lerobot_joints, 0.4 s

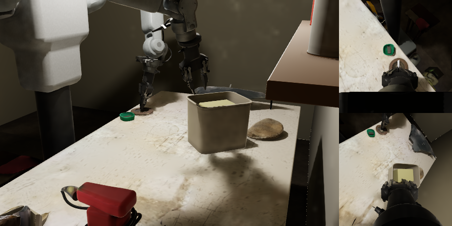R joints 44 68 -84 79 30 -4 -56, 554 63 218, 9 36 -93, 69 65 32, 42. L joints 111 38 -17 -119 -5 -7 18, 193 337 22, -16 -21 -96, -80 60 0, 8. Camera 872 -959 505, -36 87 -33, 92 38 0
{"right_j1.pos": 43.6, "right_j2.pos": 68.3, "right_j3.pos": -84.0, "right_j4.pos": 79.0, "right_j5.pos": 29.8, "right_j6.pos": -4.2, "right_j7.pos": -56.4, "right_grip.pos": 47, "left_j1.pos": 110.7, "left_j2.pos": 38.3, "left_j3.pos": -17.4, "left_j4.pos": -118.8, "left_j5.pos": -5.3, "left_j6.pos": -7.5, "left_j7.pos": 18.4, "left_grip.pos": 9}

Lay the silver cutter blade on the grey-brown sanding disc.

{"right_j1.pos": 43.6, "right_j2.pos": 68.3, "right_j3.pos": -84.0, "right_j4.pos": 79.0, "right_j5.pos": 29.8, "right_j6.pos": -4.2, "right_j7.pos": -56.4, "right_grip.pos": 47, "left_j1.pos": 110.8, "left_j2.pos": 38.3, "left_j3.pos": -17.6, "left_j4.pos": -118.9, "left_j5.pos": -5.3, "left_j6.pos": -6.9, "left_j7.pos": 18.4, "left_grip.pos": 22}
